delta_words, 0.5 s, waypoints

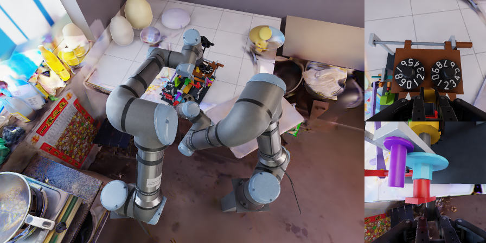R -75 1034 612, -34 83 45, 78 51 -36, 17. L 78 870 814, 16 94 31, 88 1 -48, 19. Camera 1068, -2 89 47, 100 2 0

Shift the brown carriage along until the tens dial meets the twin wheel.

R down 1 tipnear 1 cw 3 tipleft 1 close 17 L up 12 near 3 cw 1 open 15
